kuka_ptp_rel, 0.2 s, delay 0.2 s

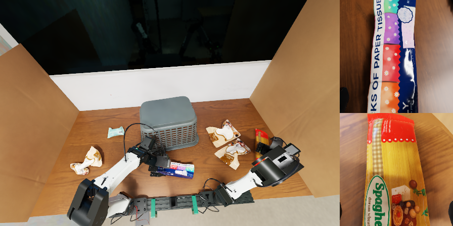R joints -67 111 60 1 -26 -27, 244 -646 68, 63 -36 -68, -51 -86 -1, 98. L joints -31 78 44 -41 37 70, 174 34 119, -9 -63 -77, -97 24 -8, 97. Camera -63 2 894, 63 -3 -77, -9 -100 -3

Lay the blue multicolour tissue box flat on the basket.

R: GRIP(98.4)
L: PTP_REL {A1 -0.50, A2 3.52, A3 1.25, A4 1.03, A5 0.83, A6 0.00}
L: GRIP(97.9)
